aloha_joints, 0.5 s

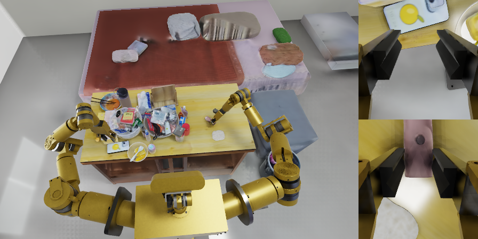R joints -36 57 59 -68 49 94 -13, 588 -289 28, 19 18 -96, 66 -75 -1, 29. L joints 5 52 -35 -102 -88 122 -67, 418 396 194, 7 -1 -100, -17 -99 0, 40. Camera -166 1 1322, 52 -3 -85, -8 -100 -1
[0.089, 0.905, -0.616, -1.789, -1.543, 2.134, -1.169, 0.44, -0.627, 0.991, 1.031, -1.187, 0.862, 1.640, -0.233, 0.32]

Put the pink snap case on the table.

[0.089, 0.905, -0.616, -1.789, -1.543, 2.134, -1.169, 0.45, -0.627, 0.993, 1.031, -1.184, 0.861, 1.639, -0.233, 0.51]
